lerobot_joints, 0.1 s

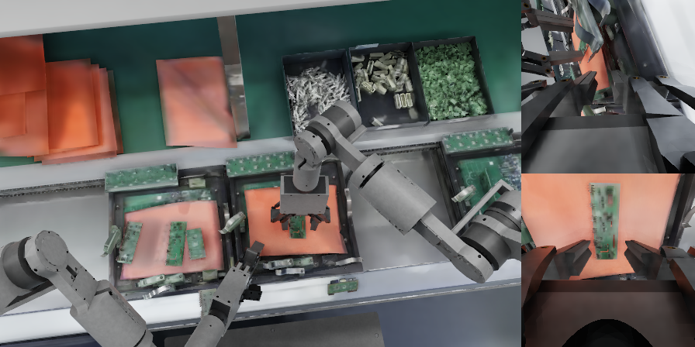R joints 137 -104 -101 -48 7 93 44, 369 -75 144, -5 -1 -100, -13 -99 2, 50. L joints 42 94 47 -80 15 80 -48, 315 29 137, 70 -42 -58, -50 29 -82, 21. Camera 18 53 1238, 40 -5 -91, -12 -99 0
{"right_j1.pos": 136.5, "right_j2.pos": -104.4, "right_j3.pos": -101.4, "right_j4.pos": -47.6, "right_j5.pos": 6.9, "right_j6.pos": 93.4, "right_j7.pos": 44.4, "right_grip.pos": 67, "left_j1.pos": 42.2, "left_j2.pos": 94.1, "left_j3.pos": 47.1, "left_j4.pos": -79.9, "left_j5.pos": 15.5, "left_j6.pos": 80.2, "left_j7.pos": -47.8, "left_grip.pos": 29}

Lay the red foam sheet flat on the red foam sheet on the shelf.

{"right_j1.pos": 135.5, "right_j2.pos": -104.0, "right_j3.pos": -101.3, "right_j4.pos": -48.8, "right_j5.pos": 7.2, "right_j6.pos": 92.6, "right_j7.pos": 44.9, "right_grip.pos": 71, "left_j1.pos": 42.3, "left_j2.pos": 93.6, "left_j3.pos": 47.3, "left_j4.pos": -80.1, "left_j5.pos": 15.6, "left_j6.pos": 80.1, "left_j7.pos": -47.8, "left_grip.pos": 32}
